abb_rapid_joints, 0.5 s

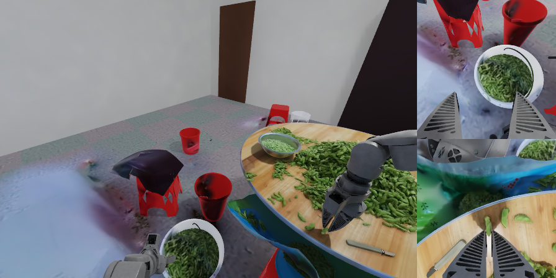R joints 79 -75 -160 -105 -1 4 57, 417 -414 33, 1 0 -100, 88 47 1, 10. L joints 67 1 0 -103 1 55 1, 435 249 -223, 50 4 -87, 0 -100 -4, 118. Base. Camera 44 25 624, 87 0 -50, 0 -100 -1
T_ROB_R: MoveAbsJ [79.3,-75.3,-159.5,-104.8,-1.2,3.7,57.0], vmax, fine, tool0;
T_ROB_R: g_MoveTo 10.3;
T_ROB_L: MoveAbsJ [67.5,1.1,-0.1,-102.9,0.8,55.4,0.6], vmax, fine, tool0;
T_ROB_L: g_MoveTo 118.4;
Set_base [0.0,0.0,0.0];

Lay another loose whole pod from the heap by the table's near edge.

T_ROB_R: MoveAbsJ [78.3,-74.8,-159.5,-104.8,-1.2,3.3,56.2], vmax, fine, tool0;
T_ROB_R: g_MoveTo 10.0;
Set_base [-0.1,0.0,0.0];
